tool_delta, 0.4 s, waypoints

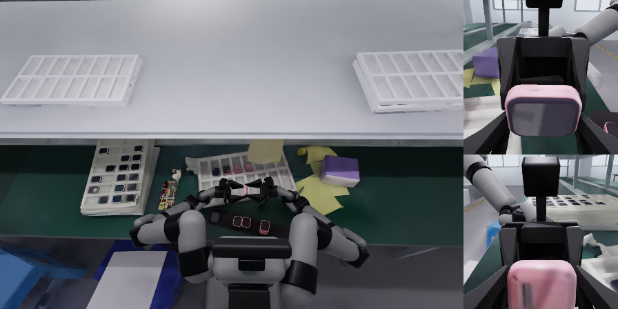R 45 1039 445, -100 -6 3, 3 1 100, 49. L 30 1058 445, 100 -6 -3, -3 0 -100, 49. Camera 1220, -2 85 52, 100 3 0

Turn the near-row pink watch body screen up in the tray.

R500500500500500500515 L500500500500500500457
